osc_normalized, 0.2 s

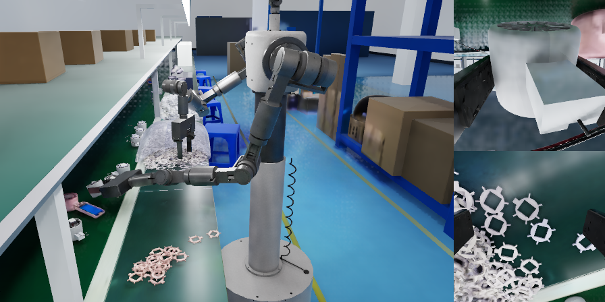R 381 -124 101, 1 0 -100, 44 90 1, 94. L 740 116 58, 87 -42 -28, 44 90 0, 59. Base. Camera 382 1403 663, -13 -93 -34, -99 13 0

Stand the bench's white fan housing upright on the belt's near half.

[0.000, 0.000, 0.000, 0.000, 0.000, 0.000, -1.00, -0.002, 0.000, -0.021, 0.003, 0.004, -0.001, 0.04, 0.000, 0.000, 0.000]
